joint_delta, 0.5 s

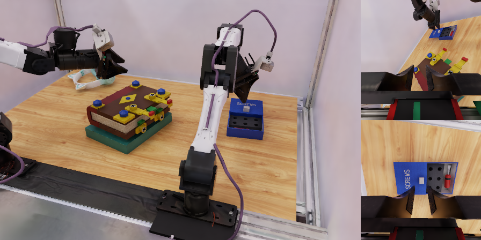R joints 3 148 150 -88 34 85, 499 -352 97, 6 -57 -82, -99 -12 0, 35. L joints -47 67 41 20 -1 34, 290 22 256, 68 -72 -11, -65 -53 -54, 34. Camera -556 -440 623, 81 26 -52, 30 -95 0

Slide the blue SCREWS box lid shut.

R500511516486509502501 L500500500500500500501
